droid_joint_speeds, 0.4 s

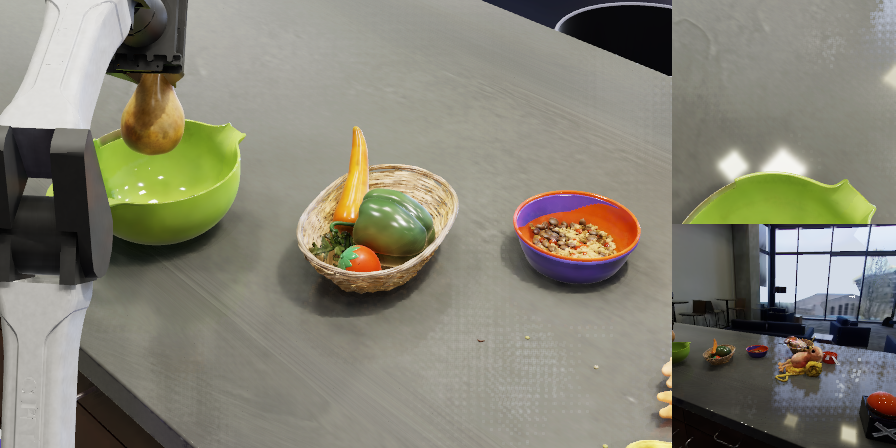R joints 42 122 139 -54 0 0, 408 364 200, 59 53 -61, 67 -74 0, 30. Camera -253 -621 791, 57 61 -55, 73 -69 0

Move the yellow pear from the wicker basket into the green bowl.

[0.00, 0.30, -0.06, 0.29, 0.01, 0.01, 1.00]
